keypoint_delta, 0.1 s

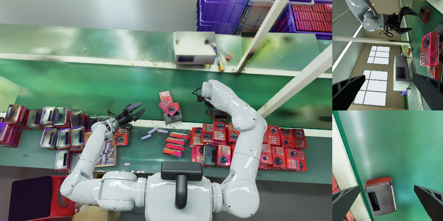R 295 1219 522, 17 98 5, 19 -8 98, 89. L -124 1094 463, 83 -4 55, 8 100 -4, 89. Camera 1315, 1 93 38, 100 -1 0

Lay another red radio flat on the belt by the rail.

R468469495444506517470499518 L500500500501504500500495500
